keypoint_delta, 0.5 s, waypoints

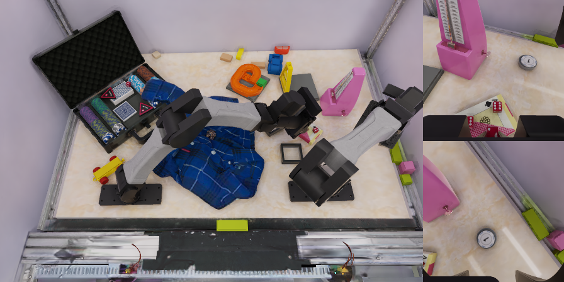R 465 834 460, 31 84 44, 82 0 -57, 64. L 285 898 535, 79 55 28, 34 -2 -94, 13. Camera 950, -3 88 48, 100 3 0

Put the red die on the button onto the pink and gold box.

R500500500504500498496500503 L510516505497493519505492495
